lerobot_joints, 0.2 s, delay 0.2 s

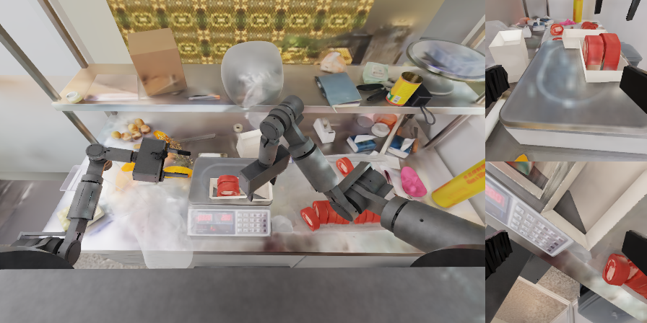R joints 144 -98 -120 -75 19 130 15, 409 -68 201, 0 0 -100, 61 -79 0, 96. L joints 67 68 79 73 -80 -91 -100, 522 215 194, 4 -95 -31, -100 -4 0, 96. Torso joints 147. Base. Camera 62 1 851, 58 0 -81, -1 -100 0
{"right_j1.pos": 144.3, "right_j2.pos": -97.8, "right_j3.pos": -120.1, "right_j4.pos": -75.1, "right_j5.pos": 19.1, "right_j6.pos": 130.4, "right_j7.pos": 15.0, "right_grip.pos": 100, "left_j1.pos": 67.0, "left_j2.pos": 67.6, "left_j3.pos": 79.4, "left_j4.pos": 72.7, "left_j5.pos": -80.4, "left_j6.pos": -91.1, "left_j7.pos": -100.4, "left_grip.pos": 100, "t1.pos": 147.2, "forward.pos": 0.0, "left.pos": 0.0, "turn_left.pos": 0.0}

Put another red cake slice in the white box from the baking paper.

{"right_j1.pos": 140.4, "right_j2.pos": -83.8, "right_j3.pos": -122.7, "right_j4.pos": -94.4, "right_j5.pos": 34.4, "right_j6.pos": 137.2, "right_j7.pos": -8.9, "right_grip.pos": 99, "left_j1.pos": 67.0, "left_j2.pos": 67.6, "left_j3.pos": 79.4, "left_j4.pos": 72.7, "left_j5.pos": -80.4, "left_j6.pos": -91.1, "left_j7.pos": -100.4, "left_grip.pos": 100, "t1.pos": 147.2, "forward.pos": 0.0, "left.pos": -0.1, "turn_left.pos": 0.0}
